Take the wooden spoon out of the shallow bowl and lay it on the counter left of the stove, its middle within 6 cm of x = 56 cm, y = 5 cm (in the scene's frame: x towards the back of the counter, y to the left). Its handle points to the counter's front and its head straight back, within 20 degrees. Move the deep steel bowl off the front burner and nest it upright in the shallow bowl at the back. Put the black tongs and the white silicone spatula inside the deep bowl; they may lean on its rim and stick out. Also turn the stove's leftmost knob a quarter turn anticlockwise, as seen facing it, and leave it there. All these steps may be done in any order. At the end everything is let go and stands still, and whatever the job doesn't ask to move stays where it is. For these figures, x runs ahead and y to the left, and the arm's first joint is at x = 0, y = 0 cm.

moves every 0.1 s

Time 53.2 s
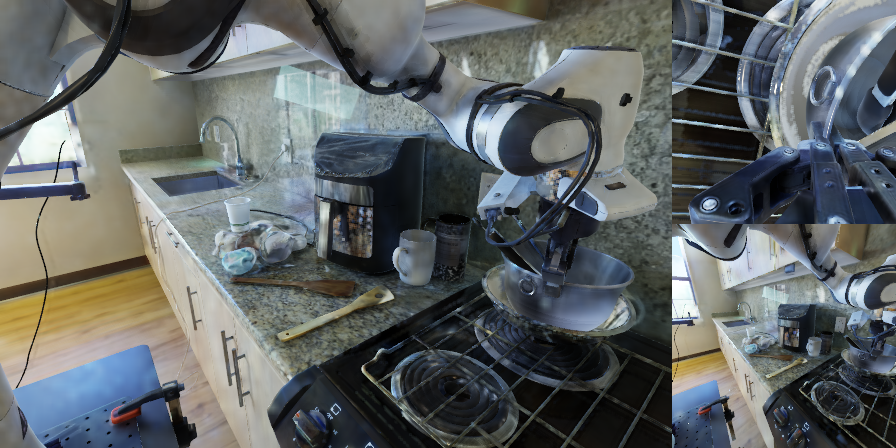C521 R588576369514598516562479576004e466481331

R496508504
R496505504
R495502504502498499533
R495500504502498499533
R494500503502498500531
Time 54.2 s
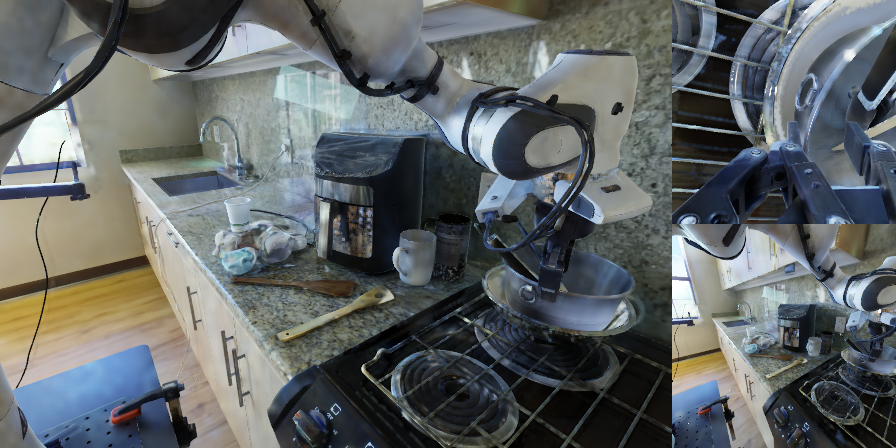C521 R588575371516597519560476576038e464479330

R474450481500500501540
R459436473500500502540
R441437465499500503540
R429444461499500503538
R432460465498500503528
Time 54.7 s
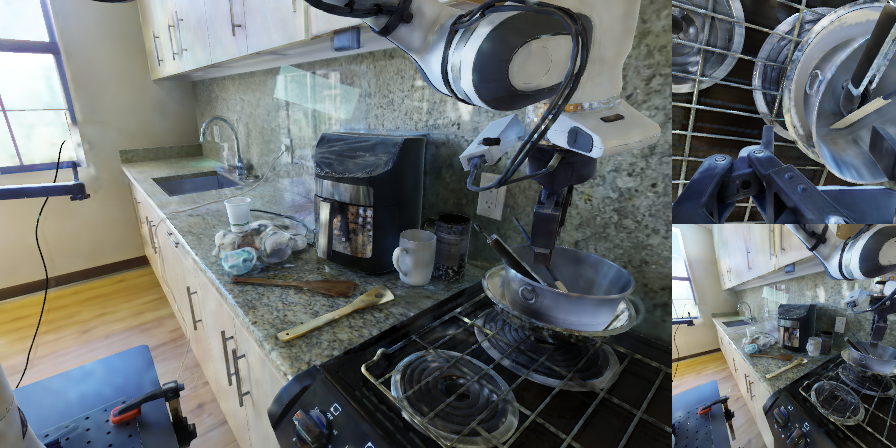C521 R576553364517597520560474576076e452465325

R440474470498500503518
R458488479498500503509
R475498485498500503500
R488504490498500502500
R495505492498500502500
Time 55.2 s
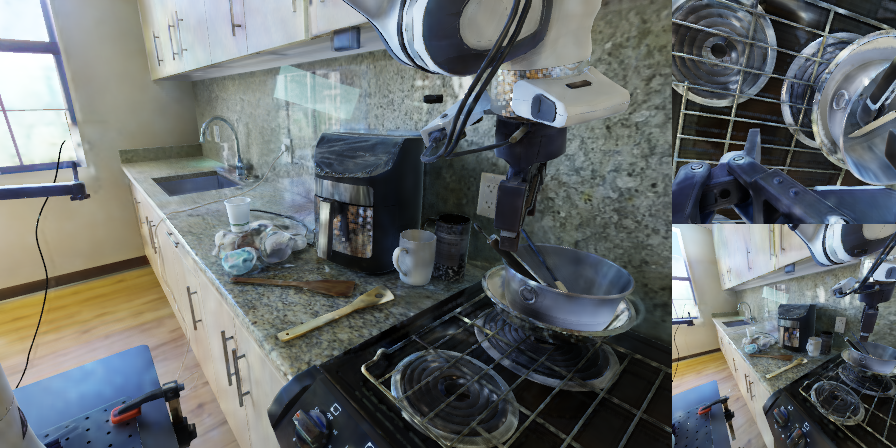C521 R564547360515597520560475576089e439457321

R499505493
R501503494
R501501495
R501501496
R500501498
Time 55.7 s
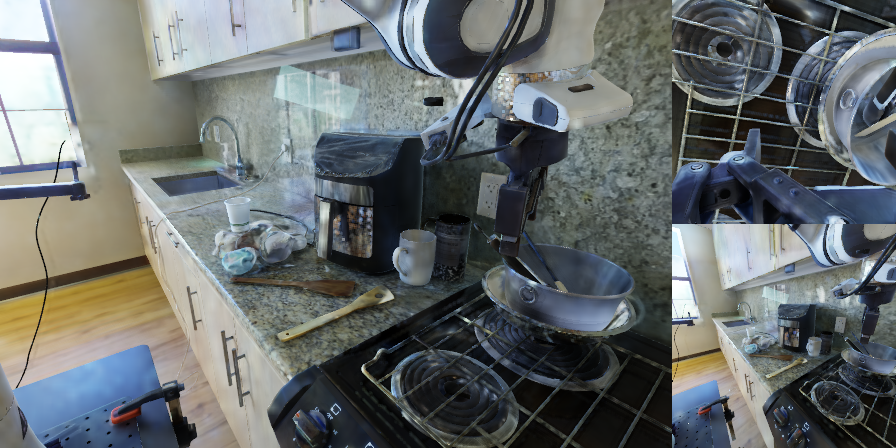C521 R563548358515597519560476576089e439457321

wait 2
R502499501
R502499502
R502499501
R502499501
R502499501
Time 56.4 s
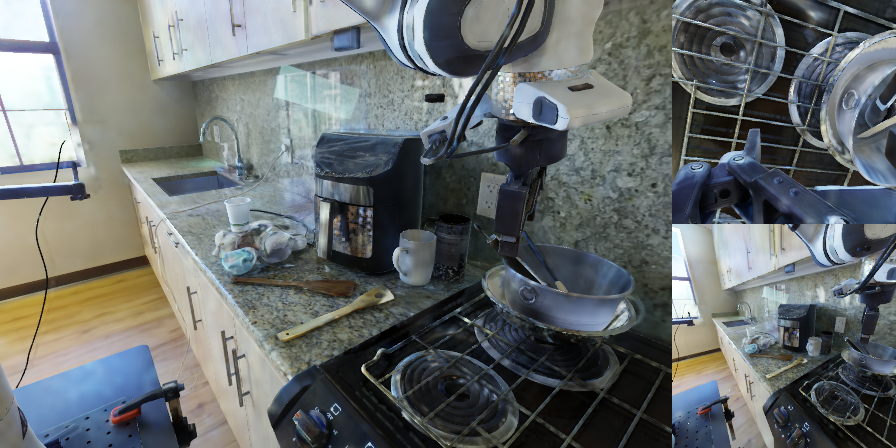C521 R563548358514597519560477576089e439457321

R502500501
R502501501
R502501500
R502502500
hold
hold
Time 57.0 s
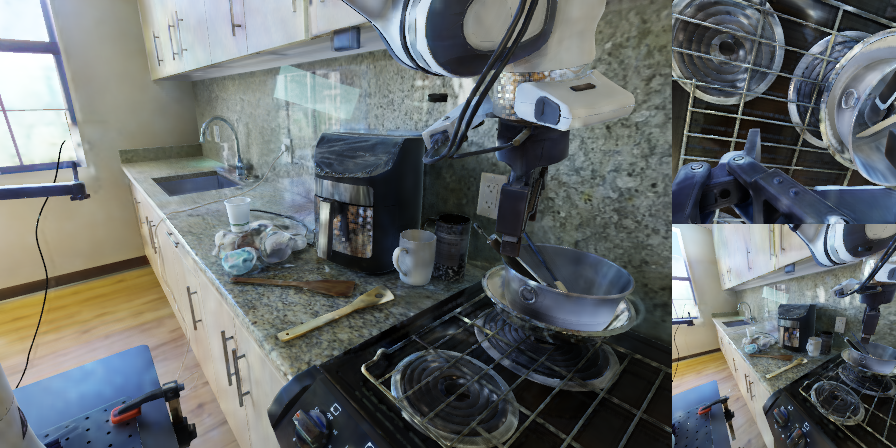C521 R564548358514597518560477576089e440457321

hold
hold
hold
hold
hold
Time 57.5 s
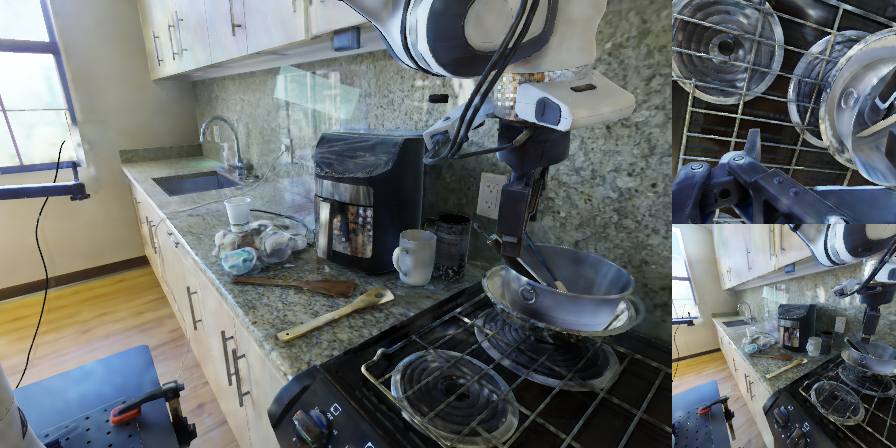C521 R564549358514597518560477576089e440457321

hold
hold
hold
hold
hold
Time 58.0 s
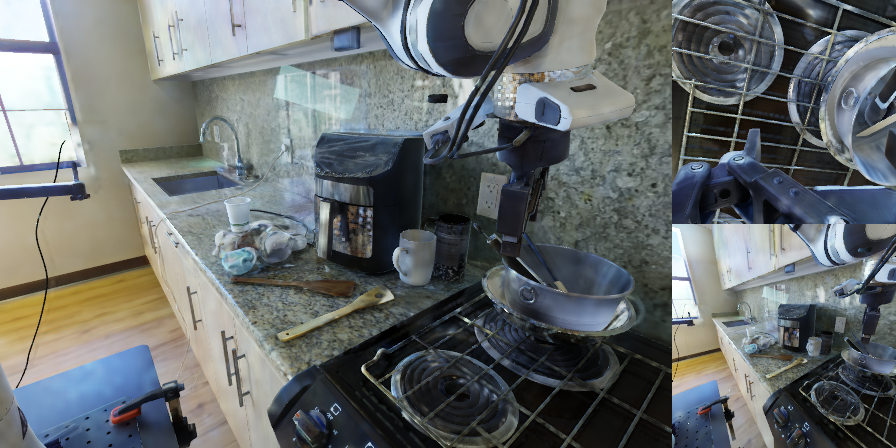C521 R564549358514597518560477576089e440457321

hold
hold
hold
hold
hold
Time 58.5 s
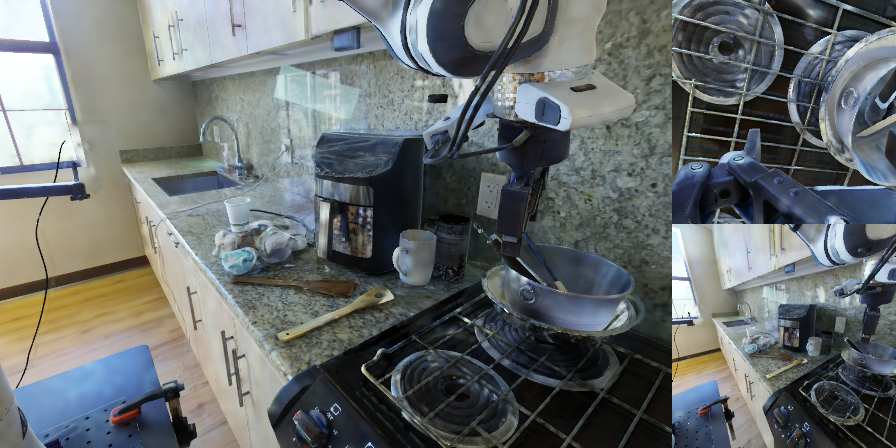C521 R564549358514597518560477576089e440457321

done
